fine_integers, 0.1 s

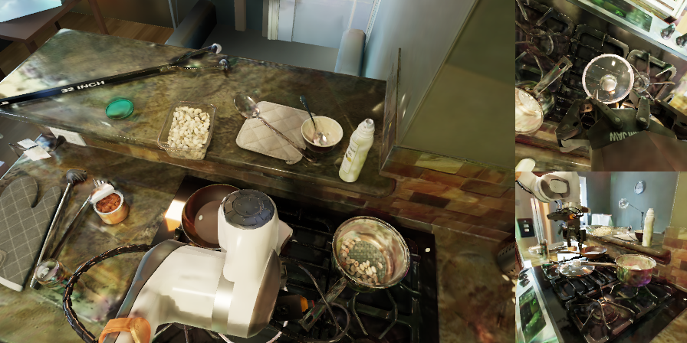R 419 72 189, 0 0 -100, -40 92 0, 74. Camera 219 2 896, 57 17 -80, 30 -95 1
41872,7246,18868,6366,-30734,-10,7395

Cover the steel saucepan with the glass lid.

42073,7226,15953,6357,-30756,2,7458
